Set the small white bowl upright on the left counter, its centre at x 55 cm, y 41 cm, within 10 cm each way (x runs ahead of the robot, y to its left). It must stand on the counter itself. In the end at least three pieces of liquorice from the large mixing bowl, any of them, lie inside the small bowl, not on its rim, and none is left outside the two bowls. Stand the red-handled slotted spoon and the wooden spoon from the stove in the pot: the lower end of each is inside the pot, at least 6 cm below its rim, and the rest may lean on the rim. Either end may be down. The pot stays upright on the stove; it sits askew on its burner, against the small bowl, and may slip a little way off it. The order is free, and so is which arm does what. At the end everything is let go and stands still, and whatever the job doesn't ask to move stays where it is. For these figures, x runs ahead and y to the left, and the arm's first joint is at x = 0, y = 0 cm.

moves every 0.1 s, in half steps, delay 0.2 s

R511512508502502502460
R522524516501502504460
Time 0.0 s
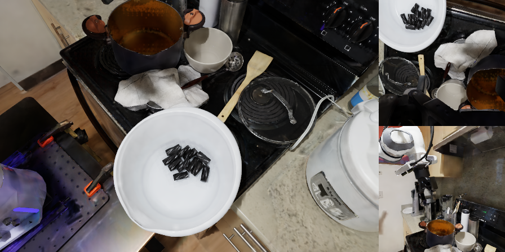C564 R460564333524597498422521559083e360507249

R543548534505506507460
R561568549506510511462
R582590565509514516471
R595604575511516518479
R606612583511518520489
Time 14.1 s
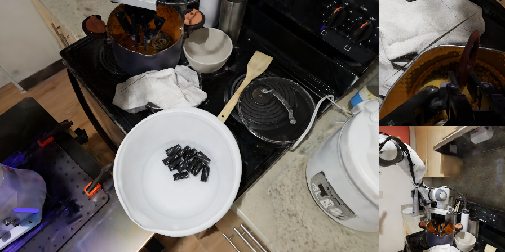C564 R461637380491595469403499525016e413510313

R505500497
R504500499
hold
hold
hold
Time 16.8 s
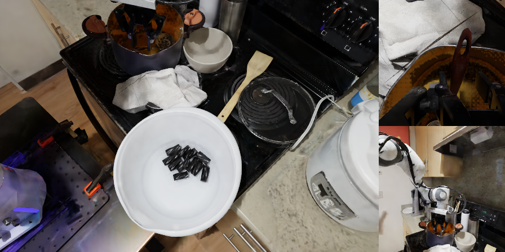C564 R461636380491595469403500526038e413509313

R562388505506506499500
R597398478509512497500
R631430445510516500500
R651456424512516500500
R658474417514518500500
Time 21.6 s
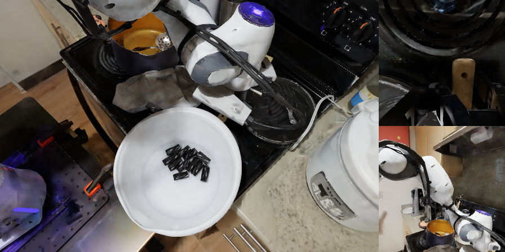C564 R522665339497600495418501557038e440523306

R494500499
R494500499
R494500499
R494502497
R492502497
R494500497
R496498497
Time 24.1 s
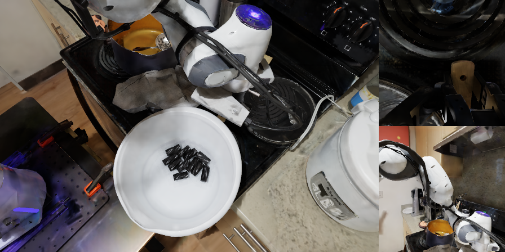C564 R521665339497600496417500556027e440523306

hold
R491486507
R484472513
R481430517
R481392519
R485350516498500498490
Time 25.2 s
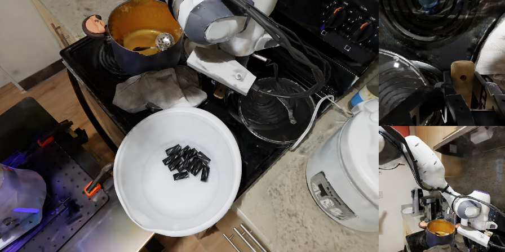C564 R516632344495600497415497553027e425510298

R366400443475490506490
R352414440473490505490
R344420451471486505490
R342420463469484505490
R340424485465478504490
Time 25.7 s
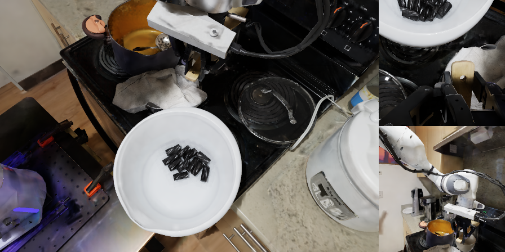C564 R492611336488598484410496544027e406500288

R343426502461476503490
R350434523457472503490
R357442539453470502490
R387474568447472501490
R415500593441474502490
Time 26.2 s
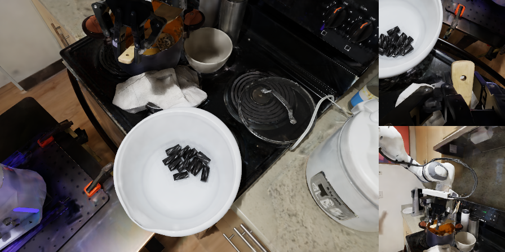C564 R458597336484590459404495527027e393498285

R466538616443480500490
R506572631445488503490
R534594623453496500490
R546602613462502500490
R544590587472504495490
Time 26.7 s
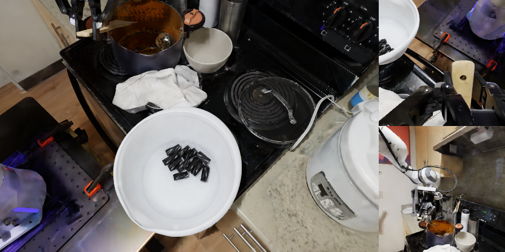C564 R443600351489572431401497512027e400502299

R538572563483504493490
R531540544490504490490
R527516533494502489490
R522502524496502487490
R521502522496500487490
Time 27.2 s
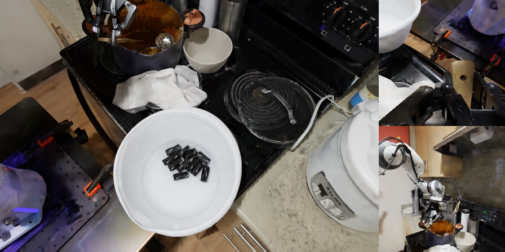C564 R446613360486564424401494514027e413512317

R519504519496500487490
R519506517496500487490
R516508515498500489490
R510508510499502494490
R507506505
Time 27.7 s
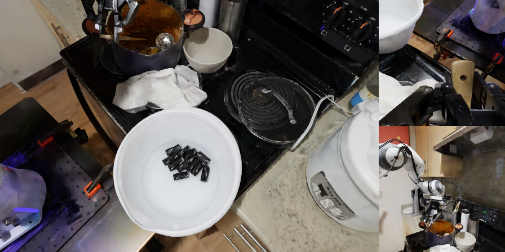C564 R447613362489564424401499513027e414513318

R506502501
hold
hold
hold
R496498497
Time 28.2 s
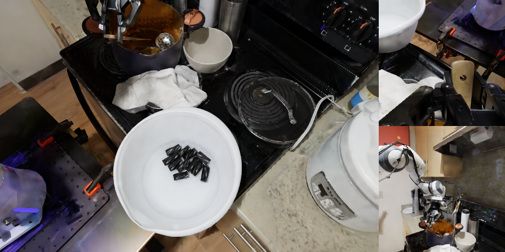C564 R449614363489563423401500514027e414514320

R496498497
R496498497
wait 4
R498498498500500502514
R498498498500500502513
R498498498500500502513
R498500500500500500506
hold
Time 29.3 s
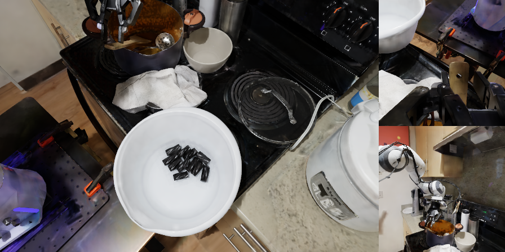C564 R448613362489563423401500514040e414514320

hold
hold
hold
hold
hold
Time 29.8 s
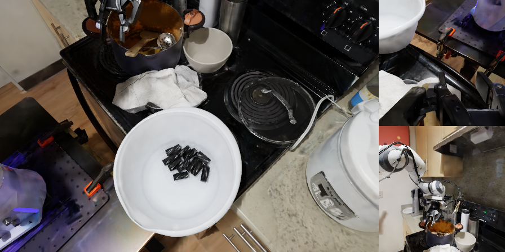C564 R448613362489563423401500514040e414514320

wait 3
R502490513
R504478527
R509454554
R513434579
R538434549512498500500
R561444508524498500500
R581468443535498500500
R593482392541498497500
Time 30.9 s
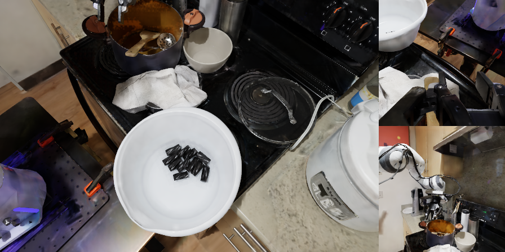C564 R451603369491566426401501513040e412512318

R592494355545498496500
R580500337548496494500
R567508333548494492500
R555516335548494492500
R546530339548494492500
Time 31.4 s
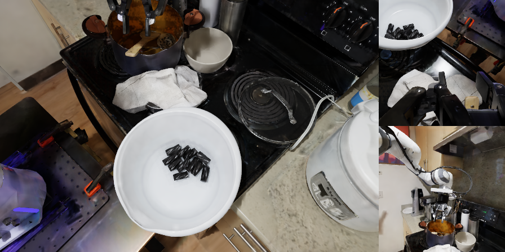C564 R470600347492583445401499513040e405502299

R541540345548494492500
R536552348548496494500
R533560352546496494500
R534574362544496493500
R534588372542496491500
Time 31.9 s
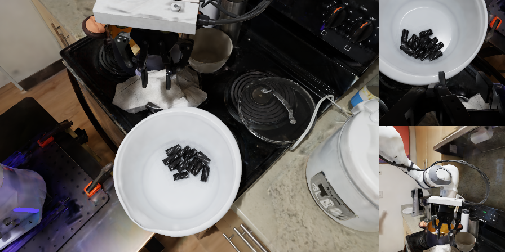C564 R481607316495595470401499512040e392497278

R532608394538498492500
R532624410534498494500
R529624436525498494500
R530622454519498495500
R529600471511498496500
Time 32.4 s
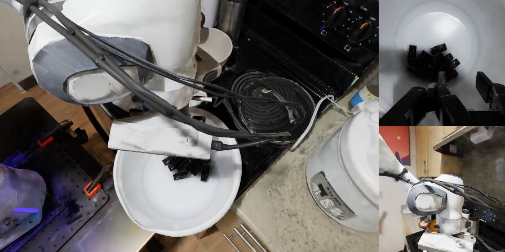C564 R485626295498600494401499512040e390497271

R528578478507496497500
R527548486
R523526494
R521510497
R521504497
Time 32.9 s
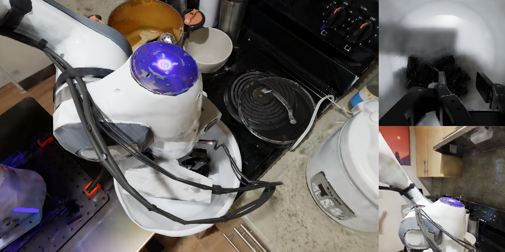C564 R487640291499600500401499511040e399498274

R520502499
R520502499
R517502497
R513504496
R509504497
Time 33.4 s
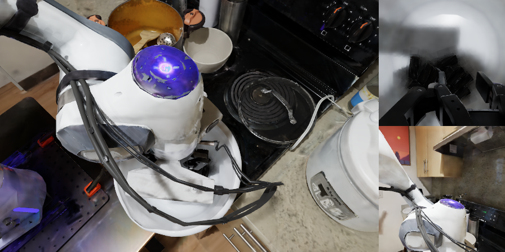C564 R488640291500600500401500510040e400498275

R505502497
hold
hold
hold
hold
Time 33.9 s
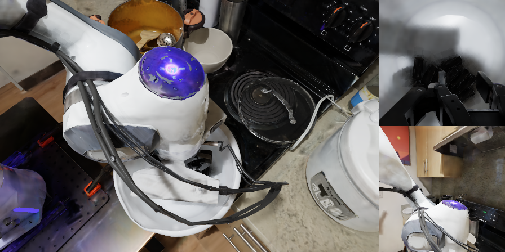C564 R490640291500600500400500510040e402498276

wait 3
R498498502
R498498502
R497516495500502500512
R498532487500504500512
R498564477500506500509
R499592467500506500500
R499598471
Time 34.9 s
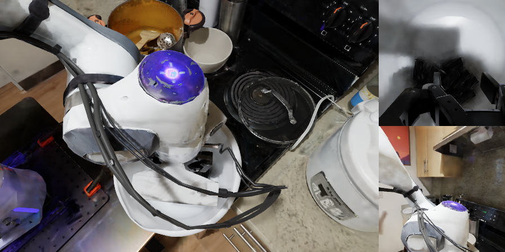C564 R490642290501600501401500512052e405499277

R500592478
R500576486
R503560494
R505544505
R506534513
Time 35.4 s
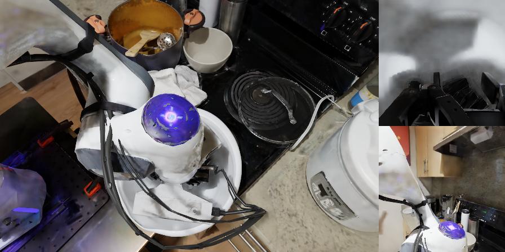C564 R489657286500600501401500514052e415502283

R507522519
R506514523
R505508517
R506506511
R505506507
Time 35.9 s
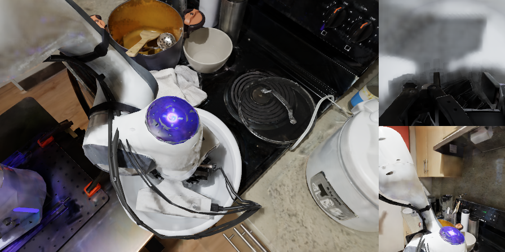C564 R489660289500600501401500513052e419504286

R505506505
R503506505
R503506505
R503506505
R503504505
R502502502
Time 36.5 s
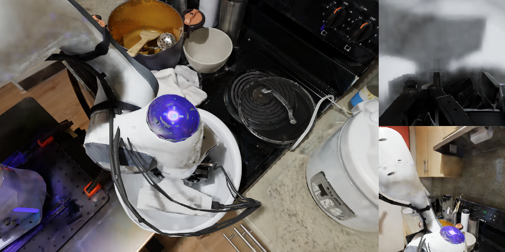C564 R489661289500600501401500512052e420504287

hold
hold
hold
hold
hold
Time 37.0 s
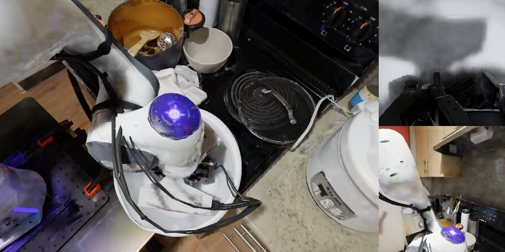C564 R489661290500600500401500513052e420505287

R500498500500500500460
R500498502500500500460
R500498502500500500460
R500500502500500500460
R500500502500500500460
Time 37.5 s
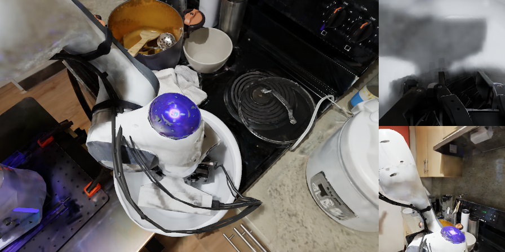C564 R490661290500600500401500514040e420505287

R500500502500500500460
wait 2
R499482496
R498464487
R501422492500498500490
R502384500502494502490
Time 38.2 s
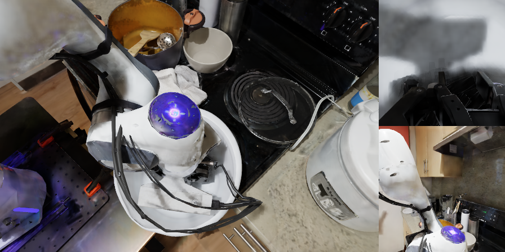C564 R490661290501600500401501514040e418504286

R506344515506486503490
R507318528508478503490
R512316551510472502490
R516326572510466502490
R520372607510462504490
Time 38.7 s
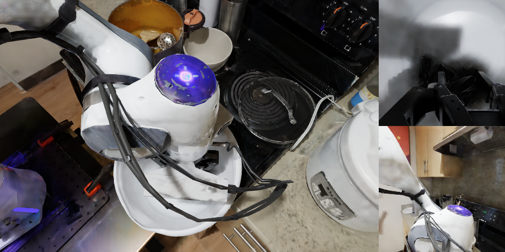C564 R495637294501600502400500505040e406499279

R526416632507458505490
R531464653505460507490
R535496662505462509490
R541516663503462509490
R547524662502462511490
